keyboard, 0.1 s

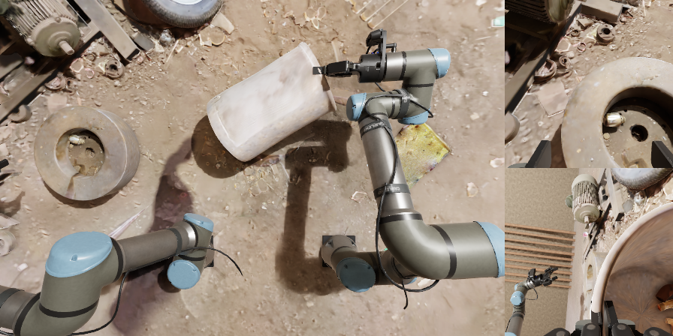R 155 786 220, -98 21 2, 21 97 12, 7. L -826 782 -22, 27 82 50, 89 -3 -45, 87. Camera 1110, -4 100 -8, 100 4 0

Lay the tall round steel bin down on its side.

R> d4 f4 w2 j1 x7
